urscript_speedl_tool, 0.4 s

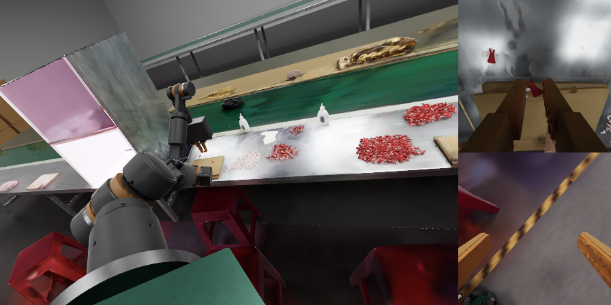R 473 870 -264, 42 88 23, 46 2 -89, 72. L -302 498 782, 0 100 0, 98 0 -19, 12. Base. Head 63 49. Camera 545, -21 56 80, 94 34 0

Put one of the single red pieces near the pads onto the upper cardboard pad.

speedl(in_tool([0.000, 0.000, 0.000, 0.00, 0.00, 0.00]), a=5) # right
rq_move(0) # right
speedl(in_tool([-0.019, 0.002, -0.007, 0.00, 0.01, 0.01]), a=5) # left
rq_move(255) # left
set_base([0.000, 0.000, 0.000])
set_head([0.00, 0.00])
